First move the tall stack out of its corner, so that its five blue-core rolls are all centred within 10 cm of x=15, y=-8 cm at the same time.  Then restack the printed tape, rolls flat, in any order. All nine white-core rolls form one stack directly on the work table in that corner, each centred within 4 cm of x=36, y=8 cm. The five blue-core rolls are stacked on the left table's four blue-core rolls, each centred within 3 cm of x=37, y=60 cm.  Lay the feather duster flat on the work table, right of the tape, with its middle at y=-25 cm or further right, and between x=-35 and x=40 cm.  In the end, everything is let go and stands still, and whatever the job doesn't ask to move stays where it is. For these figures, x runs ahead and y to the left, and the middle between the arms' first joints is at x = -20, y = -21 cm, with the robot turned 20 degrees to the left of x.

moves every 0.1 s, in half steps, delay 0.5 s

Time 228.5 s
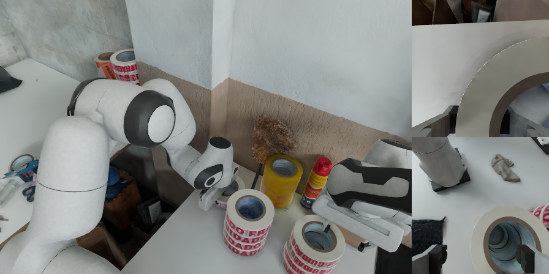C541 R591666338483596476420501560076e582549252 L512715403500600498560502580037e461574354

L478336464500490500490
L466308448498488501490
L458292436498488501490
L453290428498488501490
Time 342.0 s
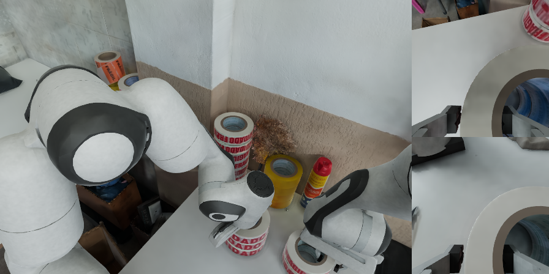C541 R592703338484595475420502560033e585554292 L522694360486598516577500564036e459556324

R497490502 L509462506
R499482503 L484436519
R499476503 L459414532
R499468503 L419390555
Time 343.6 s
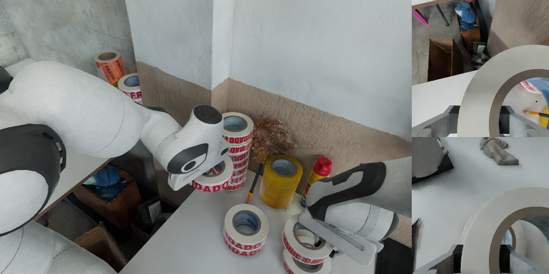C541 R583684343479595479430500572033e582550274 L488660390489598517576497565036e436549299

R378378568498556501490 L363448606
R377380571498556501490 L366452611
R376382574497556499490 L367456615500502500490
R374392582496556500490 L368456617
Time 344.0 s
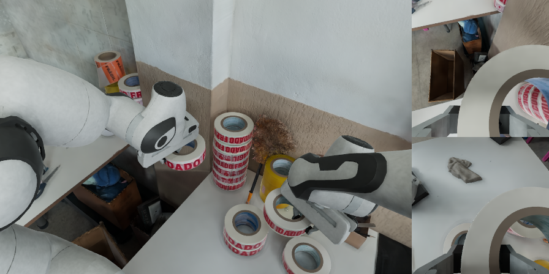C541 R563666353475596486450500587033e579548262 L466652404491598518576495565036e432549297

R372402590497554502490 L370456617
R373418606495554503490 L371456619498504497490
R373432618494552501490 L372454621497504495490
R378448634496552500490 L371454622497504495490
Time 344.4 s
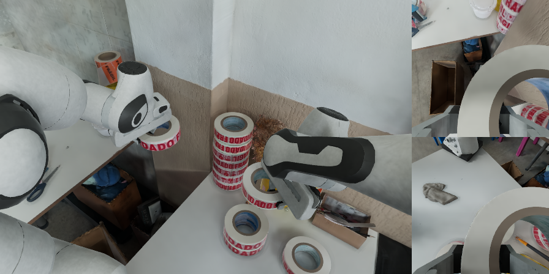C541 R541648364472596495478499598033e577549261 L442645421491597521576493565036e431549304

R382458648496552498490 L370454625498504497490
R415468660498550497490 L371454626
R447476669498546497490 L371454626498504497490
R499484670499538498490 L381454634499504494490
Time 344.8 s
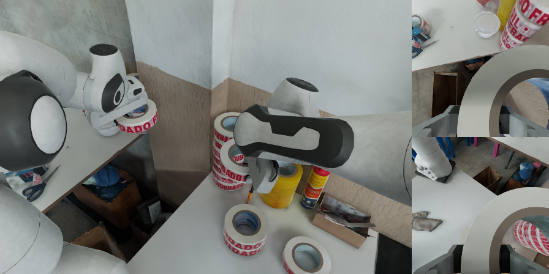C541 R524636374470595501500499600033e574549266 L423641436491597522575492565036e431550314

R537490667501530497490 L388454642499504494490
R568502656500524496490 L428462646499504494490
R584508643499522494490 L464468647499504494490
R571522611499518494490 L511478639499506494490
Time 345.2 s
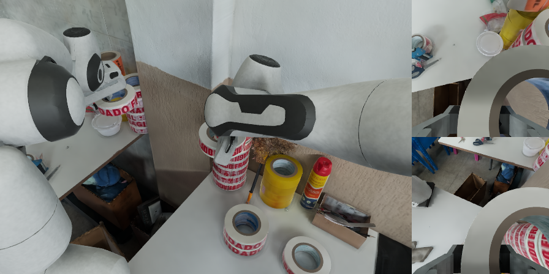C541 R508631391470595506523501597033e572552283 L403635452492597522575492565036e430554329

R554534584499512494490 L541482632500506493490
R534532552499508494490 L559484619500504493490
R521526534500506493490 L564484608500502493490
R517508524503504493490 L561484596500500493490
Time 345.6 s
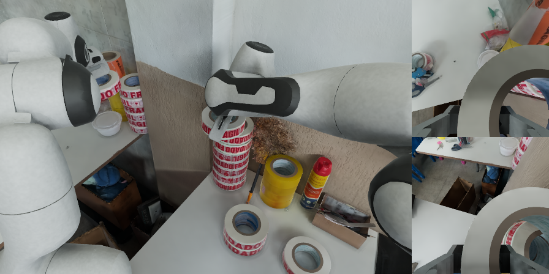C541 R513632412470595510534501594033e571558298 L388631470492597522575491566036e429562345

R517494520505504492490 L559484588502498492490
R518486517506504494490 L552496581502498492490
R517488516506504494490 L549506576502498492490
R517488516506504494490 L539520563500498493490
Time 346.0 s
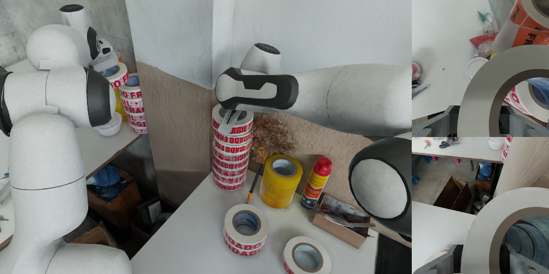C541 R518639421470595508537504593033e572562306 L396631487493597522577491563036e429573359

R517488516505504492490 L531528554501498494490
R516488514504504495490 L522522540502496492490
R513492510 L513512529502496492490
R510496505 L506492517502496492490
